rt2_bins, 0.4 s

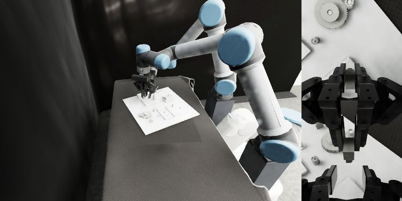R 566 -222 75, 32 70 -64, 91 -41 0, 34. L 580 -190 115, 0 0 -100, 91 -42 0, 11. Camera 672 709 696, -12 -81 -57, -99 15 -1

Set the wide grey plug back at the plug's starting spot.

0 128 128 128 128 128 128 152 128 128 128 128 128 128 255
